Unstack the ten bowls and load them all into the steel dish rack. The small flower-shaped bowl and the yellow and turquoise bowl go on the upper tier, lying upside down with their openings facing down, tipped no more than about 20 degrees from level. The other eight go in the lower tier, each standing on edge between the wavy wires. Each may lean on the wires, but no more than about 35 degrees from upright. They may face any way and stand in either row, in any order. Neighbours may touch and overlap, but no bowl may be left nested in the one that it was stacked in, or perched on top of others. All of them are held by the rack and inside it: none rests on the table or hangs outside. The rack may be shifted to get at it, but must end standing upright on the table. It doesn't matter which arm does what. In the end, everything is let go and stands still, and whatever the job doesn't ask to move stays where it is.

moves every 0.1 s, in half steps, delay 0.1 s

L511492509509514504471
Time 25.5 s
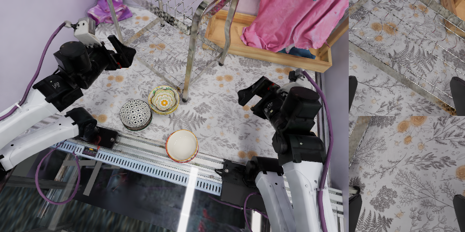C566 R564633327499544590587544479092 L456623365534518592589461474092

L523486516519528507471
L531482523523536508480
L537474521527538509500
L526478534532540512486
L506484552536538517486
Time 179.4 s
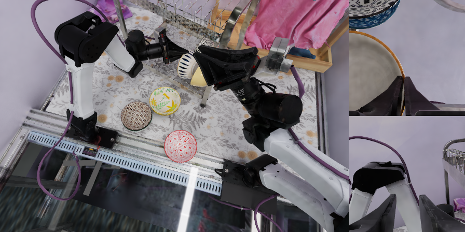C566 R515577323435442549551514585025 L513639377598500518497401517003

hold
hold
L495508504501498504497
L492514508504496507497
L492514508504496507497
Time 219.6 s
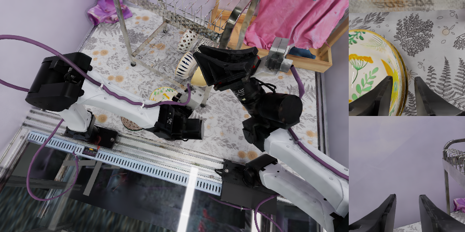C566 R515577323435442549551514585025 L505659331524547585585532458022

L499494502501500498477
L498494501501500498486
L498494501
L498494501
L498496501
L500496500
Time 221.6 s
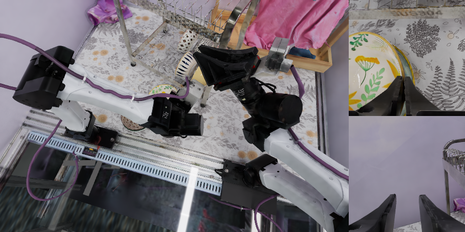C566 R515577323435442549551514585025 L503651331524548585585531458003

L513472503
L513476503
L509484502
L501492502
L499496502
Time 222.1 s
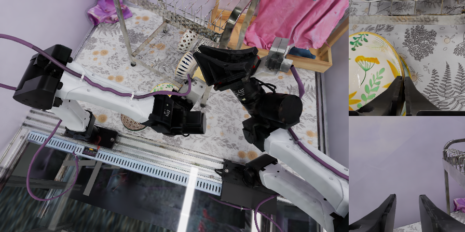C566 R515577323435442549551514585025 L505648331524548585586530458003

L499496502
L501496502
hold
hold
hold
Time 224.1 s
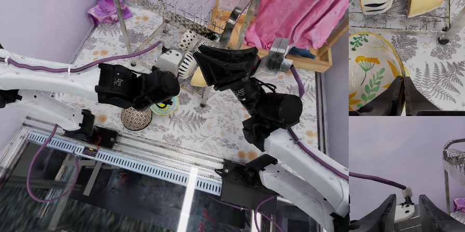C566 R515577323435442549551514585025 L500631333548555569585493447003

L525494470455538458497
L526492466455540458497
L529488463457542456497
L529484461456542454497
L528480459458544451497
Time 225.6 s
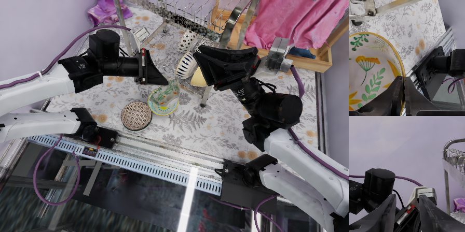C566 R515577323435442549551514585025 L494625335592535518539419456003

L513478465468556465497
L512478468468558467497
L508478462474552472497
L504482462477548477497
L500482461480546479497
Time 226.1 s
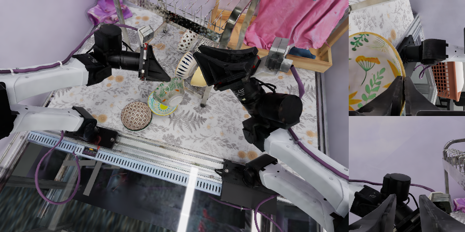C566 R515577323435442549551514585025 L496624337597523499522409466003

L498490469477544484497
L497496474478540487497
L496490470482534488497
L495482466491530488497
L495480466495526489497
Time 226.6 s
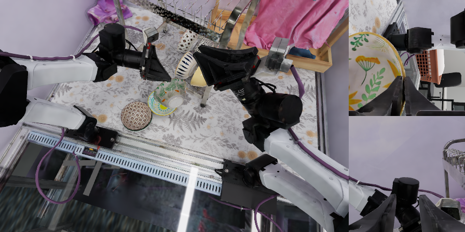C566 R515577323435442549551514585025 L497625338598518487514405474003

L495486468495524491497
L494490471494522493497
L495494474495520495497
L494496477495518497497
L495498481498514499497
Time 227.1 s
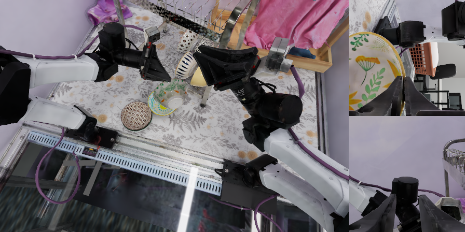C566 R515577323435442549551514585025 L497623336597514481509404474003

L496498486499510498497
L498498492
hold
hold
hold
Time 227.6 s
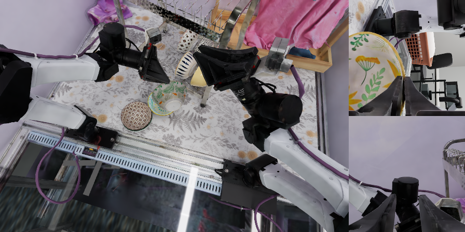C566 R515577323435442549551514585025 L496622334596512475506403475003

L501502504
L501502504
L501502504
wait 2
L495508514492500502497
L490516525484502502497
L481512553485496500497
L476498571491492498497
L475482567500492494497
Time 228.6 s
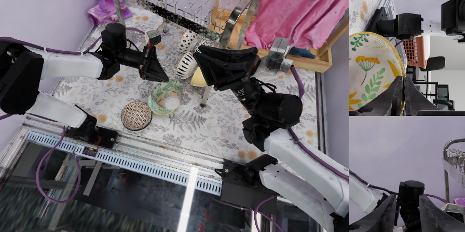C566 R515577323435442549551514585025 L495626339596513477509402483003

L478470570509490494497
L475474569511490493497
L473478576511486495497
L479488553510490497497
L484492556512486499497
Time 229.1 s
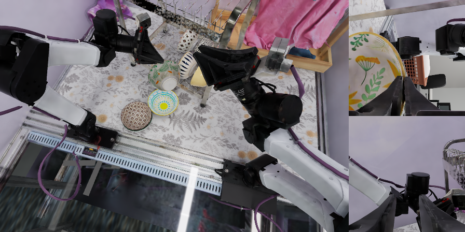C566 R515577323435442549551514585025 L490622355599511489508402480003

L488494561515482500497
L489498557511484501497
L489504565511478501497
L493506566511474503497
L500510562513474503497
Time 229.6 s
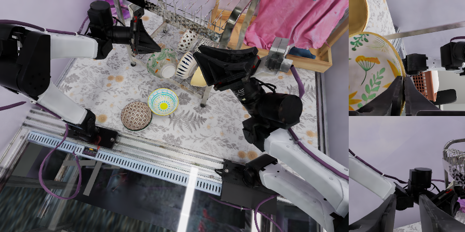C566 R515577323435442549551514585025 L488621366599511499510404475003

L506508561518472503497
L507510556518472503497
L509510556519472503497
L510508553521474502497
L512506553521474502497
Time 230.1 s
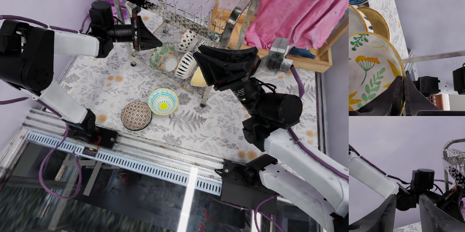C566 R515577323435442549551514585025 L489624375598514514517405473003

L513502548521474502497
L517498545523474500497
L517496541523476500497
L517498539523476500497
L519502532520478499497
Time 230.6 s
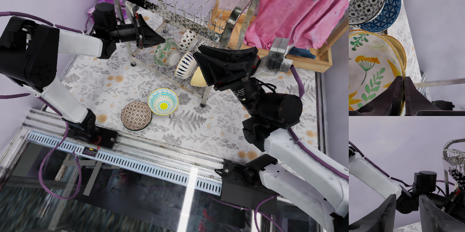C566 R515577323435442549551514585025 L491627382595515529523408470003

L521504525518480497497
L519502516509484495497
L513500509502488493497
L506500507495488491497
L504500507489486491497
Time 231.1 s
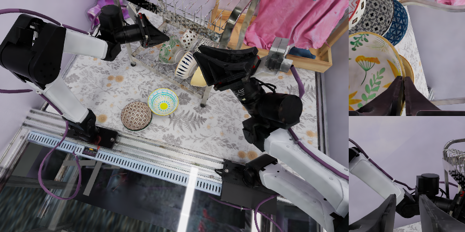C566 R515577323435442549551514585025 L494628386592513537526409468003

L504504505485486490497
L501506502482488488497
L497512503485490490497
L494516502487490491497
L492516502490492492497
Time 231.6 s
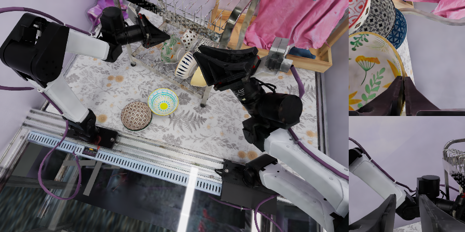C566 R515577323435442549551514585025 L495629388590513541524405479003

L490512503494492491497
L492506502496494493497
L494502500500494494497
L493498498501496496497
L493498498503496495497
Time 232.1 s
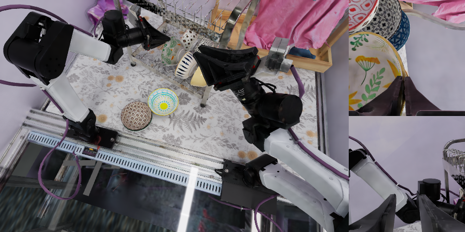C566 R515577323435442549551514585025 L495631388590514542522404484003

L493498496
L493498496
L495500497
L496496501
L497494503
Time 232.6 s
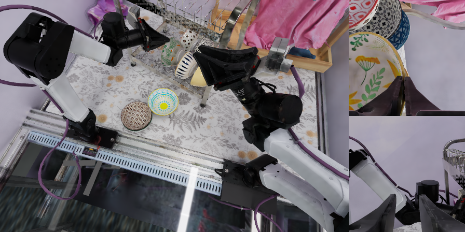C566 R515577323435442549551514585025 L494632387590512542521404484003

L499496502
hold
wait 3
L501508498
L501514496
L503520495
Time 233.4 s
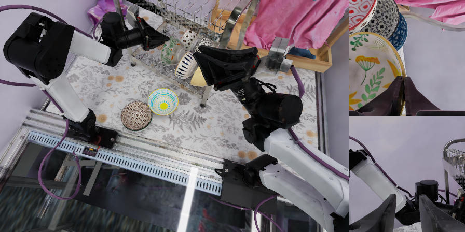C566 R515577323435442549551514585025 L494631388589511543520404483003

L505522495501502502497
L507522496
L507520496
L507514496
L505508496
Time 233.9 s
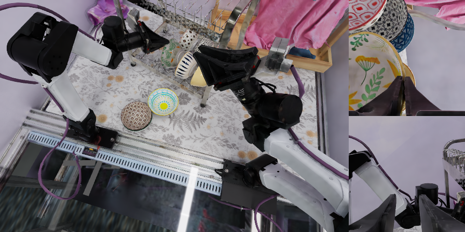C566 R515577323435442549551514585025 L494635387589512544521403484003

L506504498
L506502498
L505502496
L505502496
L505504496
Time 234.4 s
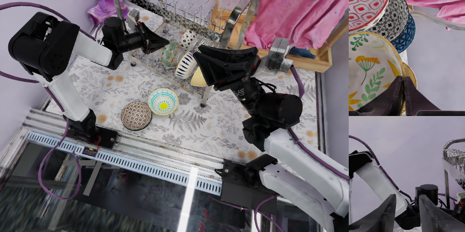C566 R515577323435442549551514585025 L494635387589512544521404484003

L505504496
L505502496
L503500497
hold
hold
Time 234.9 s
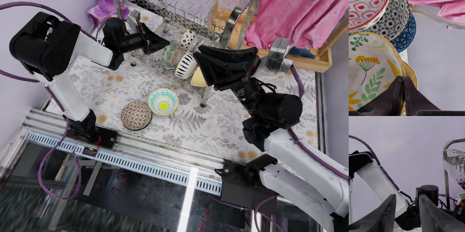C566 R515577323435442549551514585025 L494635387589512543521404484003

hold
L495506504502502501497
L489512507
L489510507
L495508504504502505497
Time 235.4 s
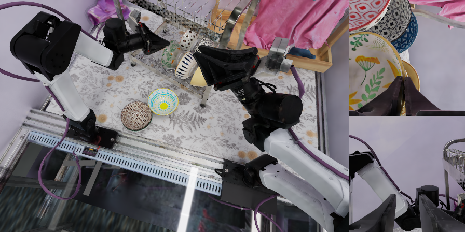C566 R515577323435442549551514585025 L494636387589512543521404483003

L498502501506502509497
L498498501506500507497
hold
L497496503
L497496503
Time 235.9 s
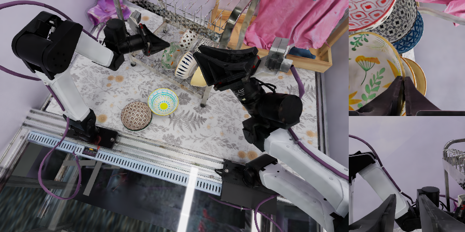C566 R515577323435442549551514585025 L494638387589513543523405480003

L497494503501500502521
L497494503501500502521
L497494505501500502519
L499496504
hold
hold
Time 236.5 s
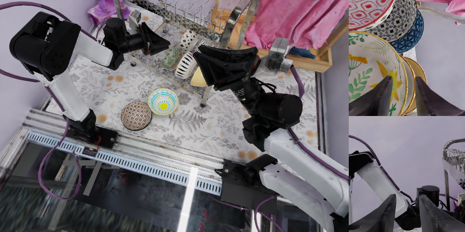C566 R515577323435442549551514585025 L494638387589514543525405480023

hold
L496500501
L490500503498500501500
L488496508
L484494511
L484490511501500498500
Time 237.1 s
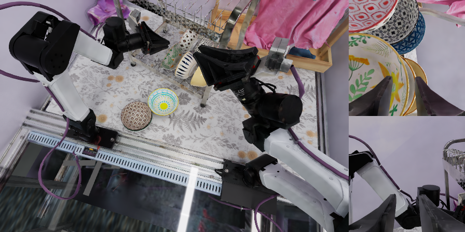C566 R515577323435442549551514585025 L493637388589515543525405481023

L491492505
L494496500
L499496496
L499496496
L499496498
L499496498
L499496498
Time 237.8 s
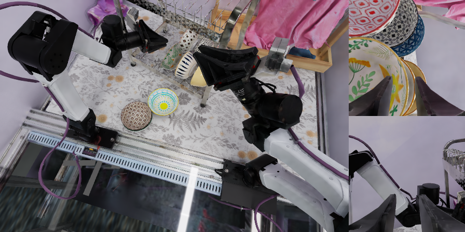C566 R515577323435442549551514585025 L492637389589515544525405481023

L498496499
hold
hold
hold
hold
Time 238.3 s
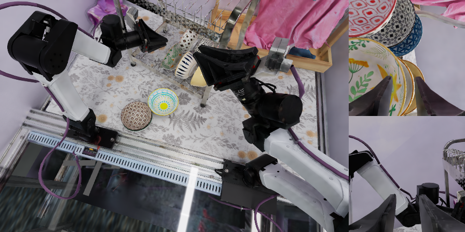C566 R515577323435442549551514585025 L492636389589513543524405479023

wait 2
L507488496498500499500
L515472494498500494500
L523456487500502492500
L527446484502504491500
L540448471502508493500
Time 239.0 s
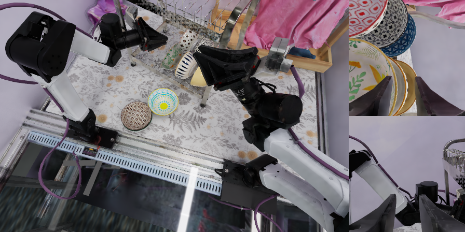C566 R515577323435442549551514585025 L492633388590511543522405479023

L546452463503508495500
L554470448502506499500
L558486439504502505500
L554510431503500512500
L544534428503496518500
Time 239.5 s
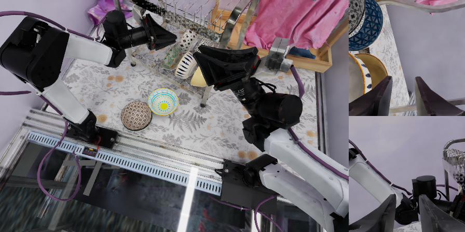C566 R515577323435442549551514585025 L502623378593505536516405472023

L531552440501494520500
L522570444501492527500
L516578444502492531500
L512586437503494534500
L506576446504494530500
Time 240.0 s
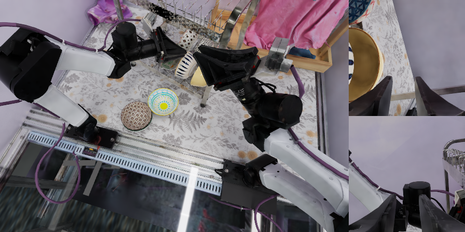C566 R515577323435442549551514585025 L509627364593512534523408469023

L504576447508496535500
L501578444510498543500
L501576444512500544500
L492576440516502552500
L482578443518500557500
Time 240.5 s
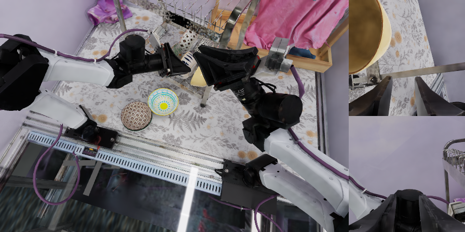C566 R515577323435442549551514585025 L512634352592524532536415462023

L468578442522498565500
L459570441526498565500
L448558446532498564500
L441548450534498563500
L429538453536498563500
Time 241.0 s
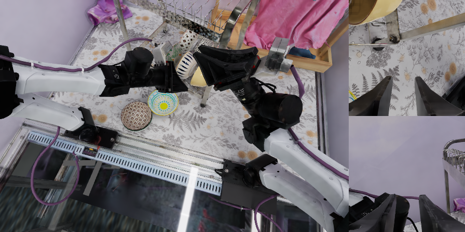C566 R515577323435442549551514585025 L508641338583545533556434450023

L421530455536496563500
L414524457538496562500
L408522459538498562500
L403520462540498562500
L399518463542498561500
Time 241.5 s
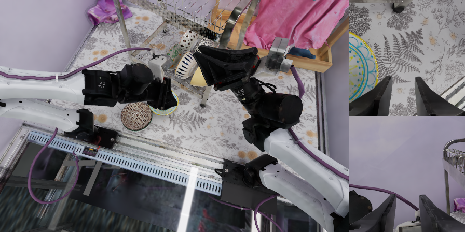C566 R515577323435442549551514585025 L498641325572558539566461437023

L395516466544500561500
L394514469544500561500
L392510476544500556500
L392504478543498552500
L415506498536494540500
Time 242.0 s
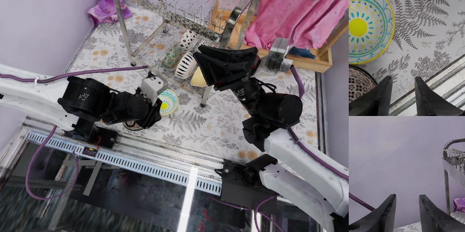C566 R515577323435442549551514585025 L485640312560567545566492425023

L425504500534496534500
L436502501533498530500
L444496493532502526500
L455504494532504525500
L458512507531502521500
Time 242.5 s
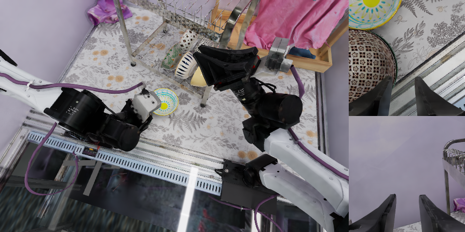C566 R515577323435442549551514585025 L476640305553569549560510421023

L463516516531502521500
L467514517529502517500
L470516519528502517500
L470518519528502517500
L470520521528502519500
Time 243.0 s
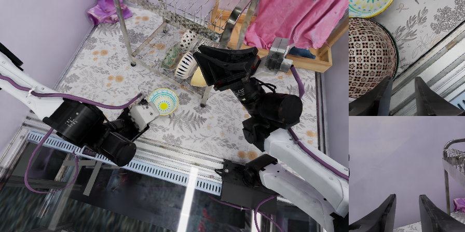C566 R515577323435442549551514585025 L473642302551570551556518419023

L471518524528502517500
L474516526527500515500
L472514528526500513500
L474512528526500513500
L475512530526500513500
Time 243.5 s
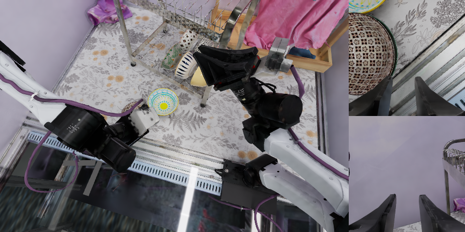C566 R515577323435442549551514585025 L472644300550570551553521418023

L477510531526498512500
L478508533524498512500
L478508533524498512500
L478508533524498512500
L479508529522498511500
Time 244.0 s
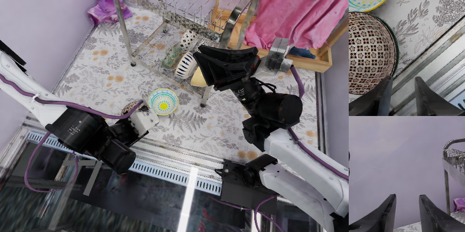C566 R515577323435442549551514585025 L471644301549569553553525419023

L485504521517498508500
L491498513509500504500
L496498507
L499498502
hold
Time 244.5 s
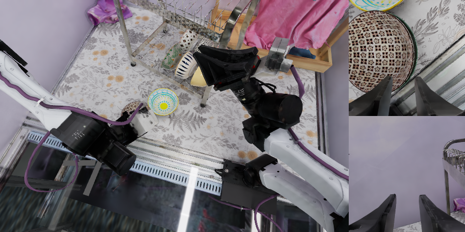C566 R515577323435442549551514585025 L469645304545566559552534422023

hold
hold
hold
hold
hold
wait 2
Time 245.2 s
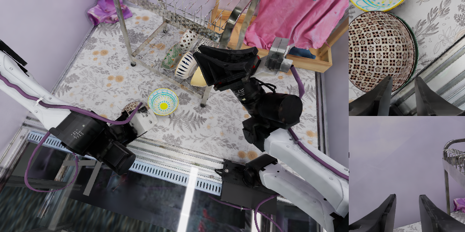C566 R515577323435442549551514585025 L469645304546566559552534422023

hold
L522512498497502497500
L543522497494504493500
L539538508497502497500
L531544516501500502500
L519544516502500506500
L514528506
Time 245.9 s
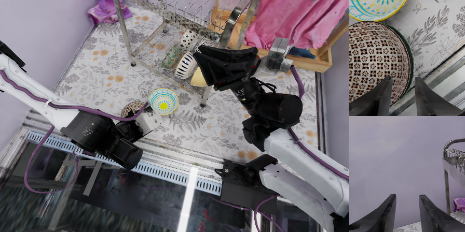C566 R515577323435442549551514585025 L472650307546566560553534422023

L512516499
L515514494
L517522495495502497500
L512528499
L506530500
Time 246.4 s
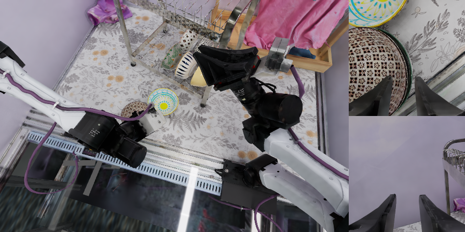C566 R515577323435442549551514585025 L474653308546565560552534422023

L506524500
L504520499496500501500
L502518501
L498520501497500503500
L496520501
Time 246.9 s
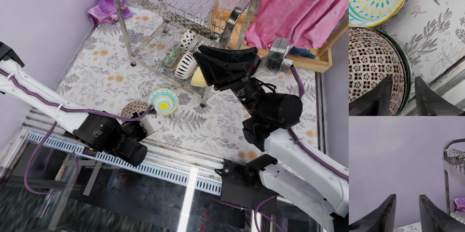C566 R515577323435442549551514585025 L473656309547565560552534422023

L499514498
L503508497
L505506496
L503506497
L503508495
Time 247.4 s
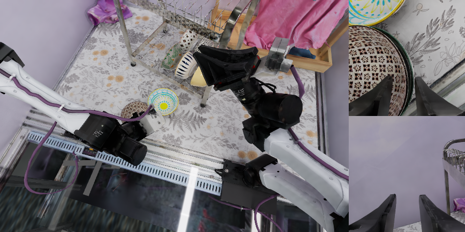C566 R515577323435442549551514585025 L473657310546565560552535422023

L503506495
L501506496
L499504498
hold
hold
